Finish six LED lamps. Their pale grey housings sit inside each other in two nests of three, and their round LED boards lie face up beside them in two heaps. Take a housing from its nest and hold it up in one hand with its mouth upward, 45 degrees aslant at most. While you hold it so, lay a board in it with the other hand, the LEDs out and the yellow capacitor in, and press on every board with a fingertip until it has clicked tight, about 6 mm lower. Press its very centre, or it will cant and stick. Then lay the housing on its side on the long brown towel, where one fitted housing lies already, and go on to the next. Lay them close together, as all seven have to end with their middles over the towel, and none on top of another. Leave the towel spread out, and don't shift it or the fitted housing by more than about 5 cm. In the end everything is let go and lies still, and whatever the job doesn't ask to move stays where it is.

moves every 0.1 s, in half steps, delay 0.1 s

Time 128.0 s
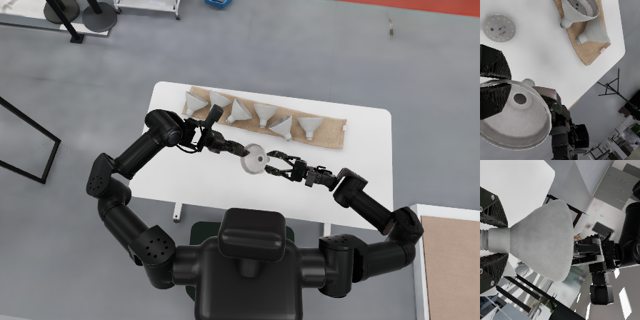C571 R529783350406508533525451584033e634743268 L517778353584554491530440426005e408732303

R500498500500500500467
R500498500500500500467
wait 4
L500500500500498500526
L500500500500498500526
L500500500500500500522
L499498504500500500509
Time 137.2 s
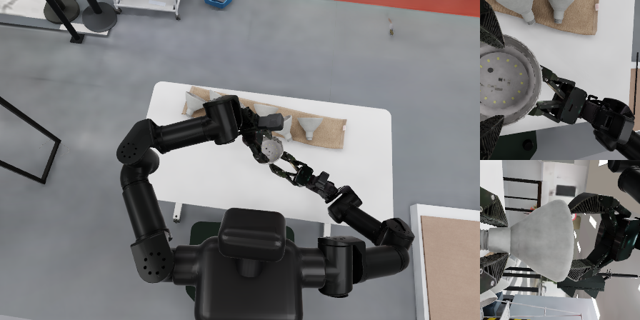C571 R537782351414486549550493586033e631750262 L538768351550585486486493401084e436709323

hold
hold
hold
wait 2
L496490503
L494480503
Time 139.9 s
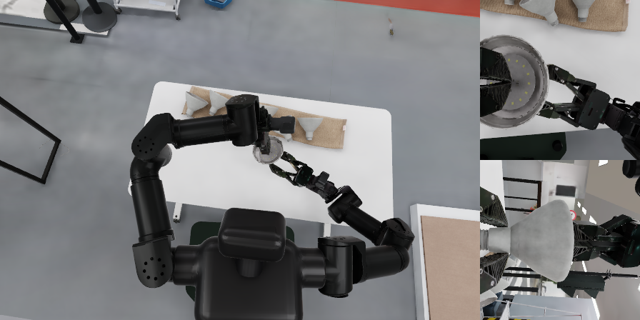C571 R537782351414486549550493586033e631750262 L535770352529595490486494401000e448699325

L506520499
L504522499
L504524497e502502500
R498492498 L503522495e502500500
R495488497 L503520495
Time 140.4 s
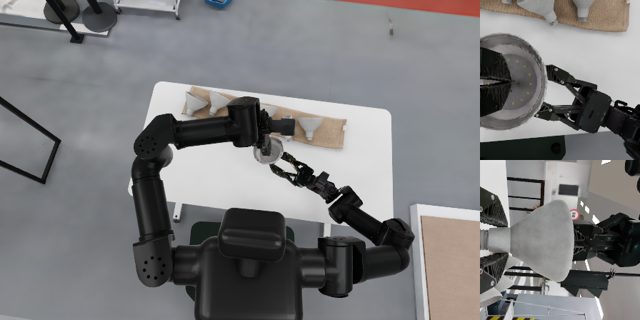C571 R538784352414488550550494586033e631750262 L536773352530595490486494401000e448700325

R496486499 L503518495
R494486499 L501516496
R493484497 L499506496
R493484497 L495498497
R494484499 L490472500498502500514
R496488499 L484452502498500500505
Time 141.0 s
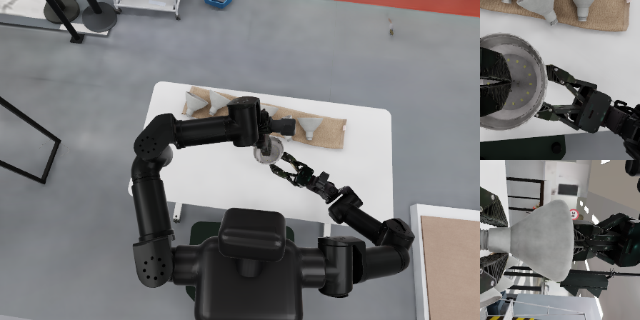C571 R537782351414486549550493586033e631750262 L536771351529595489485493401001e448698325

L483442509502500500530
R504520501 L483436509502500500526
R504520501 L491450505502500500536
R502512500 L495466505502500500523
R502506500 L496484501500500500514
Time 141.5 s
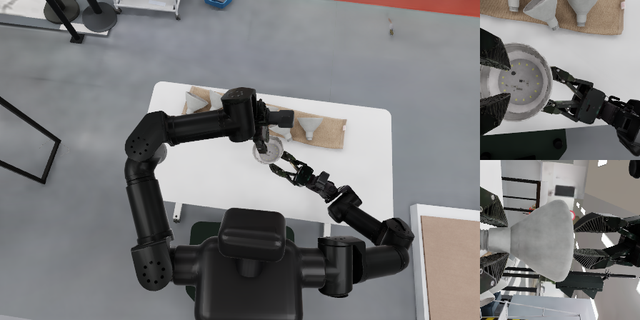C571 R537781351414486549550493586033e631750262 L532759352529595489485493401040e446691323

R502504500 L498492502500498500505
hold
hold
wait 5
R511502506498504498490 L489502496500498498500
R524504511493508497490 L476502491500496498500
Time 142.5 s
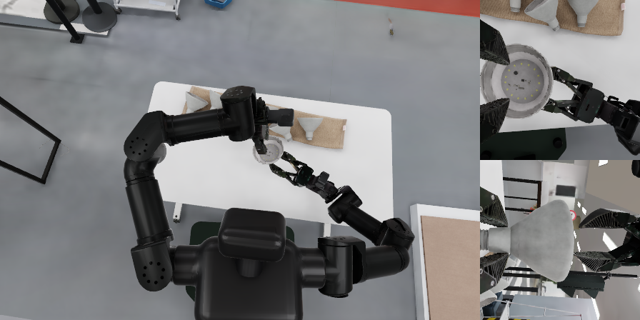C571 R538782352414487550551494586033e632748261 L531758352529595490487494401045e442691322

R552508524487516494490 L442506478501490496500
R576510535482524491490 L419510470503486493500
R600512544478530487490 L397518461503480491500
R610512548476532487490 L388526456503476491500
R617512551476534486490 L386542459502472490514e374548432
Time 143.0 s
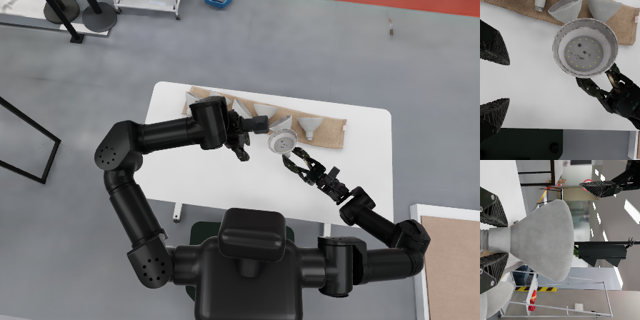C571 R559786362428504569569503572033e638736258 L510762346536593498502497400045e421699314

R615512549476534486490 L391554462504468489514e376542414
R615510549476534486490 L393564464504466489529
R613508554476534486490 L398570465504466487523
R614506556476534487490 L410566469502470490530
R614502556476534487490 L419562470502472490520
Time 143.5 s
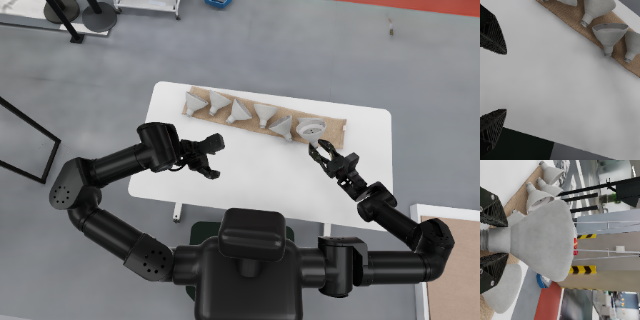C571 R589792375456532584589508544033e643722257 L483777339543589515532501405078e394709291

R609516554476536486490 L444544480503482493517
R605526555478536485490 L461532484500488498510
R584558546478532487490 L487512494500496498505
R565580541480532489490 L493506495
R537598529483528493490
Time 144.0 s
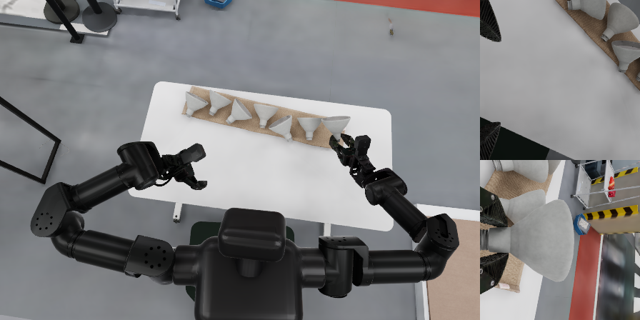C571 R616807385489555582599502512033e642724260 L475783336544587521541501409095e386711276

R524602523485522494490
R510588513489514496490e469576521
R503568510494508499490e472562512
R501548506
R500536502
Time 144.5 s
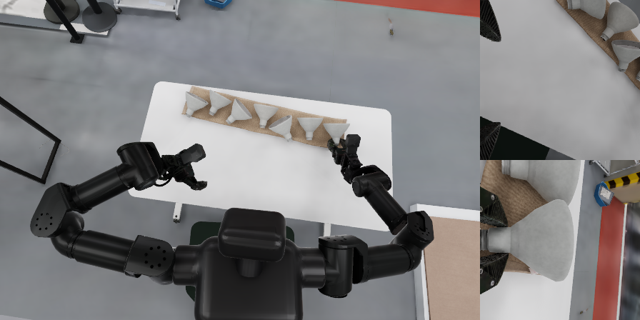C571 R620827388501563578600499500033e636739265 L475783336544587520541501409095e386711276

R496514503502500500514
R496504501500500500513
R496500501500500500512
R496498503500500500505
R496498503
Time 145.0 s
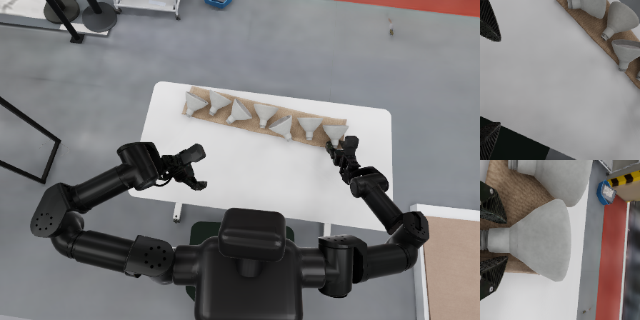C571 R620829388501563578600499500045e635741266 L475783336544587520541501409095e386711276

R496498503
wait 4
R500488498
R501476494
R506448485
R506432475
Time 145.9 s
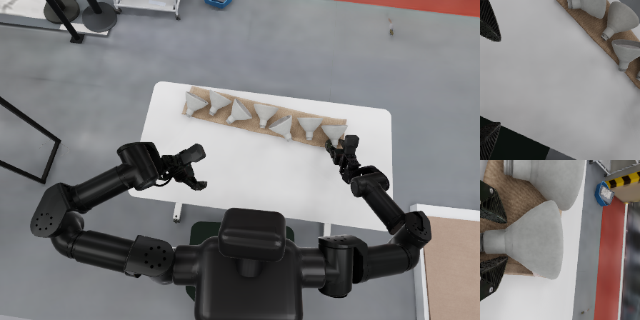C571 R619824387501563578600499500045e637735264 L475783336544587520541501409095e386711276

R521418454508488499511
R535418436514476498511
R557428412513472494522
R557430406515468494517
R560434404515468494524
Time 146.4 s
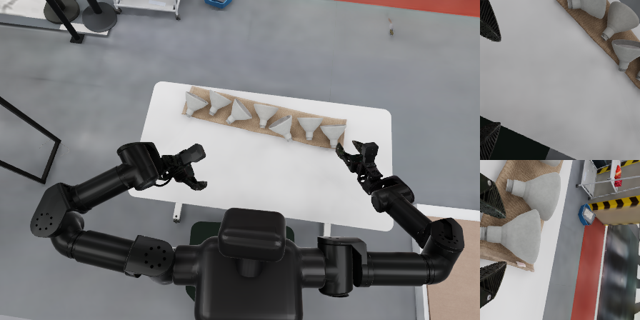C571 R625800373483550585598498521065e644712255 L475783336544587520541501409095e386711276

R560436404515468494517
R558442414513472494521
R553450425511476494514
R539466450507484495512
R527482468503492495507
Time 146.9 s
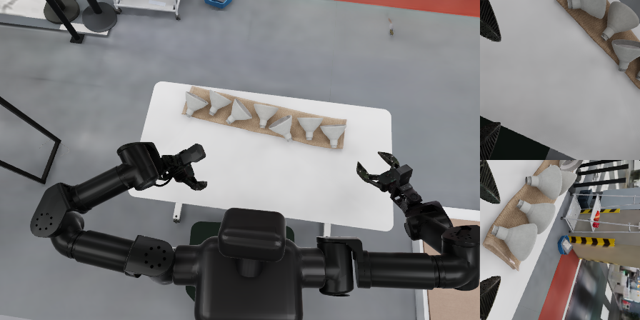C571 R636785355464540584590491543091e644696251 L475783336544587520541501409095e386711276

R512492484
R509500495
R504500497
R504500499
hold
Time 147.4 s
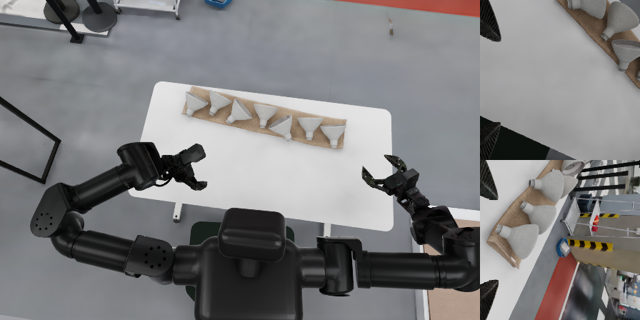C571 R637783353462539584589490545095e644694251 L475783336544587520541501409095e386711276

hold
hold
hold
hold
hold
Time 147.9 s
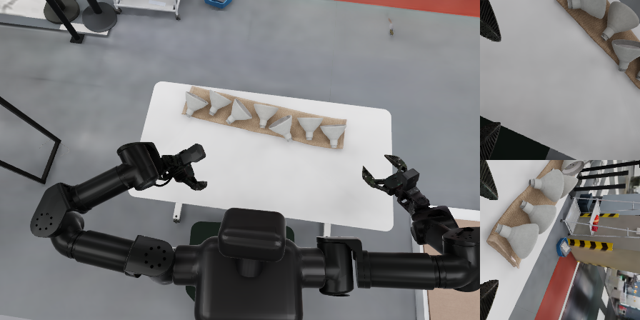C571 R637783353463539584589490544095e644694251 L475783336544587520541501409095e386711276

hold
hold
hold
hold
hold
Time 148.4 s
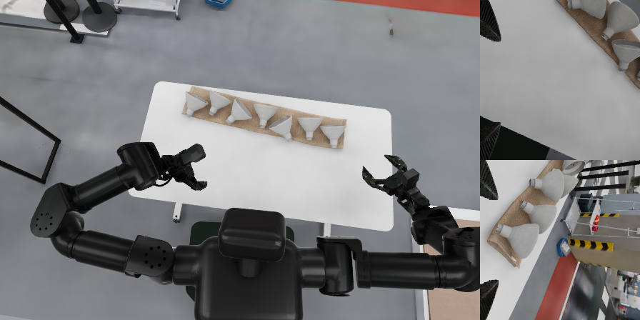C571 R637784353463539584589490544095e644694251 L475783336544587520541501409095e386711276

done
